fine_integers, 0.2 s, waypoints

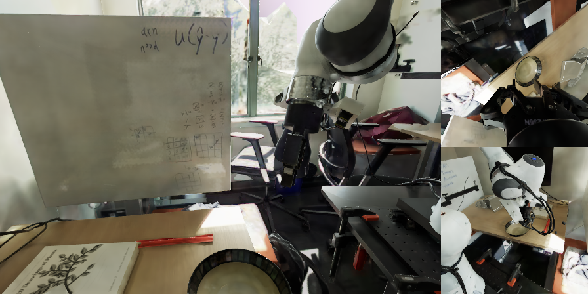R 389 -35 229, 22 34 -91, 39 82 41, 54. Camera 528 379 455, 2 -94 -33, -100 -2 -1
38894,-3529,22858,6671,28632,5912,5421

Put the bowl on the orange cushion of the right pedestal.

41499,-4324,17856,7482,28367,6391,5466
